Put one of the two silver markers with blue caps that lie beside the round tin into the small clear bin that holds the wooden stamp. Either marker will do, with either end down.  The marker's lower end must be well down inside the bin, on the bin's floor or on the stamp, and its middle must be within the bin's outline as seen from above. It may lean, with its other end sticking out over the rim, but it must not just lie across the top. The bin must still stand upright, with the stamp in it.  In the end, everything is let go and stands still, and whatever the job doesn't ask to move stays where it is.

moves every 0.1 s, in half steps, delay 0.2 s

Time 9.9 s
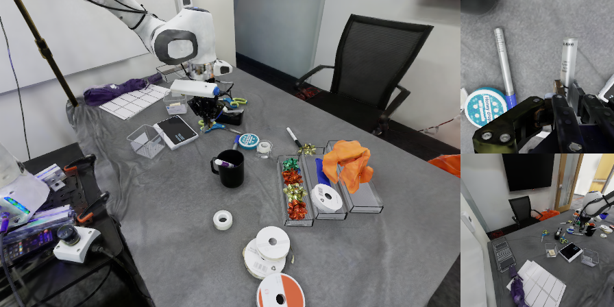C543 R477627421498599490406502535014e391496381

R424458626462472505490
R426468634460472505490
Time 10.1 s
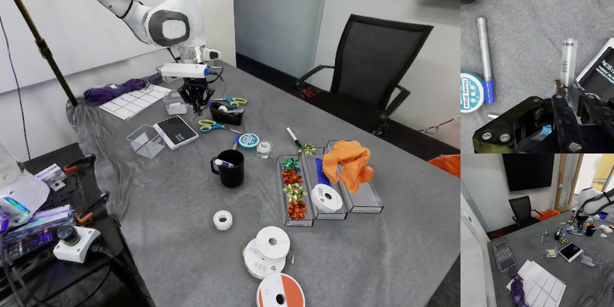C543 R468621429497598481404502528014e386494384

R430484640460472507490
R431496646462472507490
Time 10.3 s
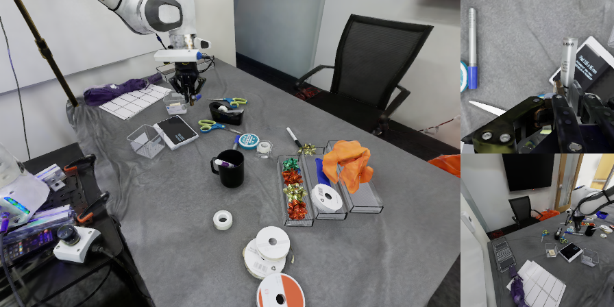C543 R460616438497596471402503520014e383494388

R433510652464474505490
R433520654466476505490
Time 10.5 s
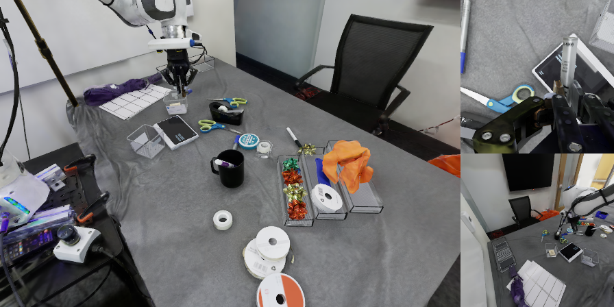C543 R452613448498593462401503511014e381497394

R443526642470482503490
R452530629476486503490
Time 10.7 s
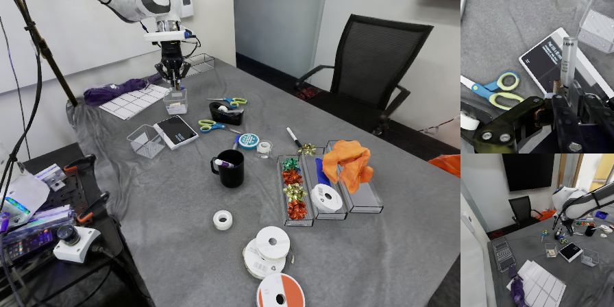C543 R445612458500589454400502503014e380502401

R471532601484492501490
R483530580490496502490
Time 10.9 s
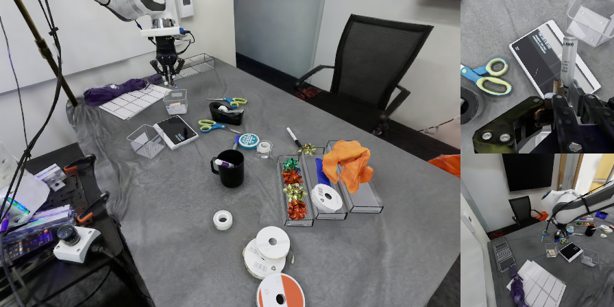C543 R438612467502585448400501497014e379508408

R500526552494500502490
R507520534
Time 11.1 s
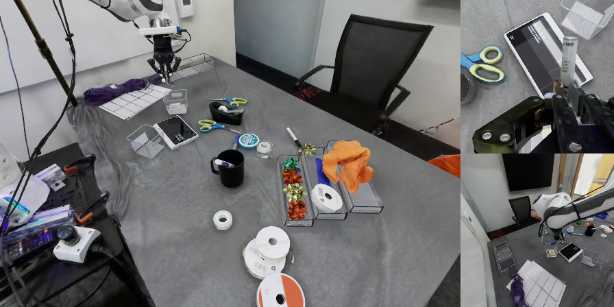C543 R434614474504583444400501494014e379515413

R511516522
R509514518
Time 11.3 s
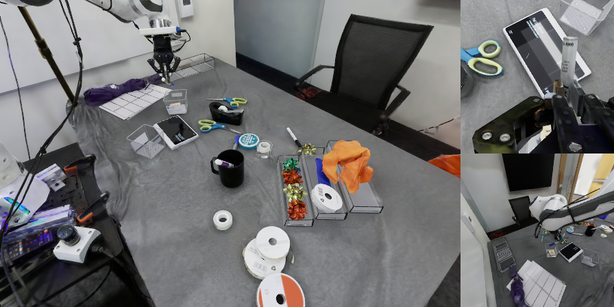C543 R434615477504582443400500493014e379518416

R508514514
R508512514
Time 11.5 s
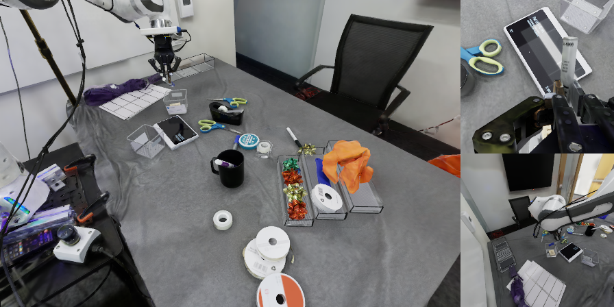C543 R434615477504582443400500494014e379520417

R506508514
R506500514
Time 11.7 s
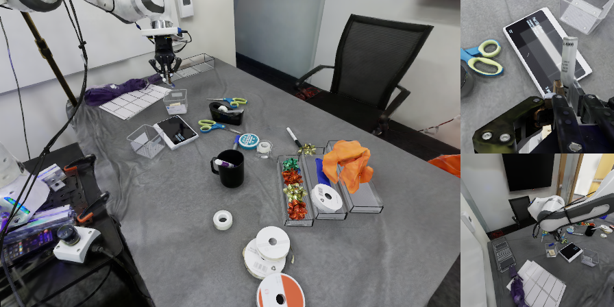C543 R434616477503581442400500494014e380522417

R504492510
R502492506
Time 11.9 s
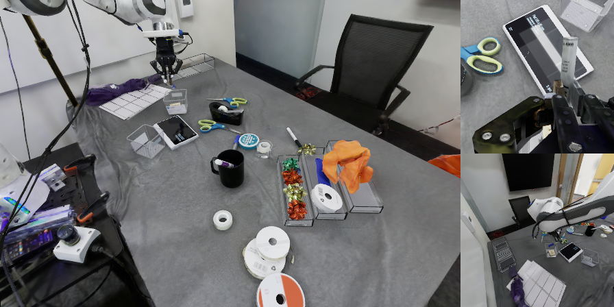C543 R435617478503581442400500494014e380524418

R498494502
hold
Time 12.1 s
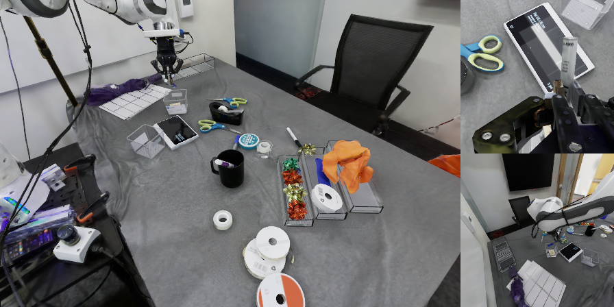C543 R435617479503582442400500494014e381525418

R498500496
R498500496
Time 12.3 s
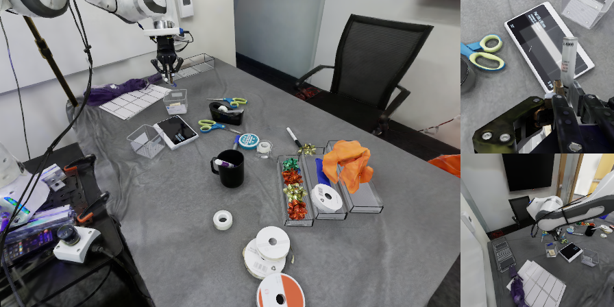C543 R435616480503582443400500494014e381525418

R498500496
R498500496
R498500496
R498500496
R498500496
R498498496
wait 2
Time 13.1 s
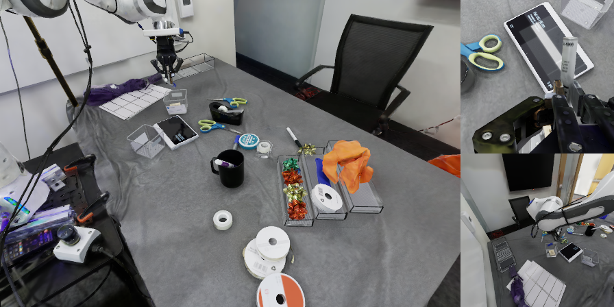C543 R435617479503582442400500494014e381524418

hold
hold
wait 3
